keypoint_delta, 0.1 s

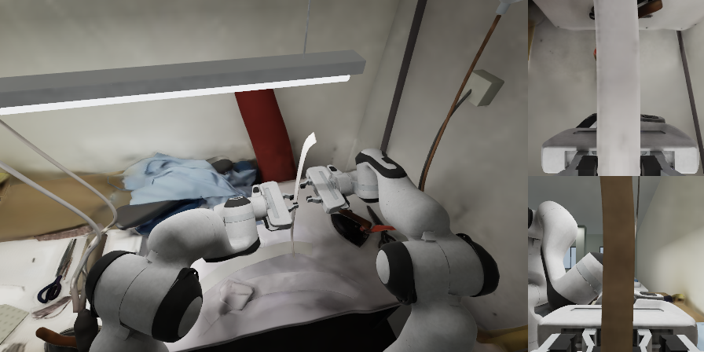R 155 715 628, -97 -1 -26, -26 0 97, 52. L 111 750 615, 97 1 25, -25 -1 97, 26. Camera 1148, 0 71 70, 100 0 0

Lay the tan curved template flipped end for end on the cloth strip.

R489500497501501495498501504 L500500500501500495499500504
